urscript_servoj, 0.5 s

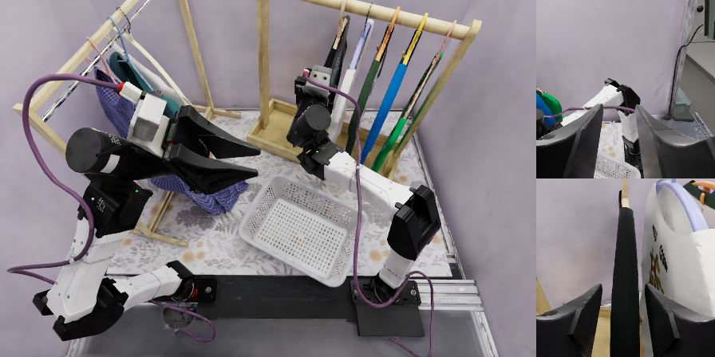R joints 44 101 89 38 62 -23, 439 -93 427, 92 -34 21, -35 -94 0, 45. L joints -38 60 98 -8 51 -24, 71 67 610, -5 -95 31, -100 5 -1, 35. Camera -177 31 961, 52 2 -85, 2 -100 -1
servoj([0.7665, 1.7589, 1.5474, 0.6548, 1.0897, -0.3937]) # right
rq_move(131) # right
servoj([-0.6659, 1.0495, 1.7126, -0.1374, 0.8947, -0.4241]) # left
rq_move(159) # left

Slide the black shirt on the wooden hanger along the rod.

servoj([0.7663, 1.7536, 1.5438, 0.6497, 1.0891, -0.3934]) # right
rq_move(255) # right
rq_move(160) # left
